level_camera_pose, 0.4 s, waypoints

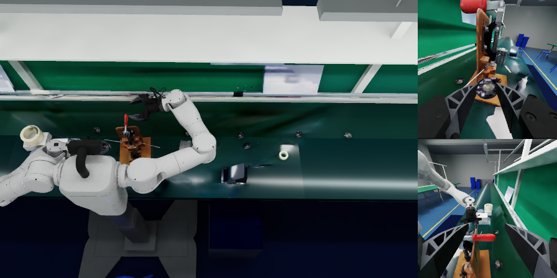R -378 1454 897, -96 26 -4, -4 0 100, 73. L -550 1674 796, 90 35 25, 30 -9 -95, 42. Camera 1817, 1 89 45, 100 -1 0
R405864474404526496496500600073 L363919449590535525530491405042

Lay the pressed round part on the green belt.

R406864474404526496496500600074 L354908462593530522526490404030
